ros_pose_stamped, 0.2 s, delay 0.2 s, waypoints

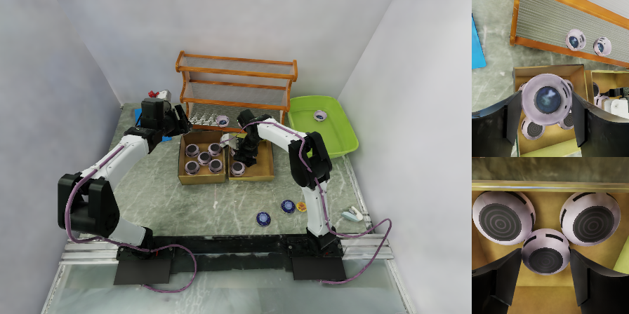R 376 -71 31, 0 33 -95, 100 1 1, 64. L 429 193 190, 81 -25 -54, -4 -93 37, 64. Camera -129 6 854, 53 -3 -85, -2 -100 2
right_pose: {position: {x: 0.3755, y: -0.0710, z: 0.0307}, orientation: {x: -0.693, y: -0.702, z: -0.119, w: 0.114}}
right_gripper: {position: 0.0642}
left_pose: {position: {x: 0.4290, y: 0.1931, z: 0.1899}, orientation: {x: 0.874, y: 0.068, z: 0.448, w: 0.175}}
left_gripper: {position: 0.0642}

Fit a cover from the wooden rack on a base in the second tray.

right_pose: {position: {x: 0.3752, y: -0.0710, z: 0.0259}, orientation: {x: -0.694, y: -0.701, z: -0.120, w: 0.115}}
right_gripper: {position: 0.0502}
left_pose: {position: {x: 0.4290, y: 0.1931, z: 0.1899}, orientation: {x: 0.873, y: 0.067, z: 0.451, w: 0.171}}
left_gripper: {position: 0.0500}
